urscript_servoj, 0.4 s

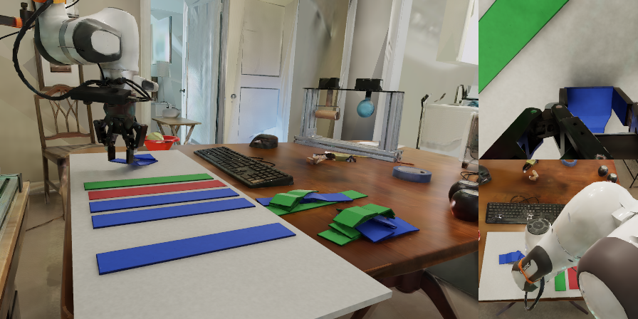R joints 37 3 -6 -162 0 165 -17, 307 193 56, -1 0 -100, -74 67 1, 49. Camera 199 -654 249, 46 86 -22, 89 -46 5
servoj([0.6494, 0.0504, -0.1000, -2.8356, 0.0071, 2.8758, -0.2890])
rq_move(112)

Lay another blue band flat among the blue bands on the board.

servoj([0.6499, -0.2579, -0.0784, -2.6820, -0.0397, 2.4198, -0.1941])
rq_move(150)
